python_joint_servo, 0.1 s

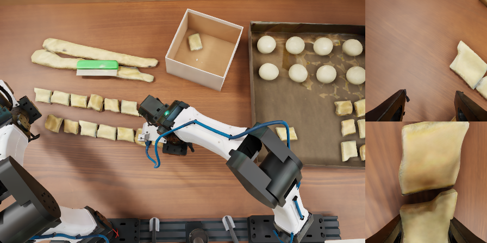R joints 51 120 81 -50 1 -32, 247 44 17, 0 0 -100, 99 -15 0, 40. L joints 36 96 51 -7 0 0, 336 490 81, 50 36 -79, 58 -81 0, 44. Camera 38 27 919, 29 0 -96, -2 -100 -1
right.servo_j([0.884, 2.098, 1.417, -0.876, 0.010, -0.553])
right.gripper.move(0.040)
left.servo_j([0.623, 1.675, 0.894, -0.116, -0.006, 0.007])
left.gripper.move(0.044)

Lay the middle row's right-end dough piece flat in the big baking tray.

right.servo_j([0.880, 2.061, 1.418, -0.903, 0.006, -0.551])
right.gripper.move(0.039)
left.gripper.move(0.045)
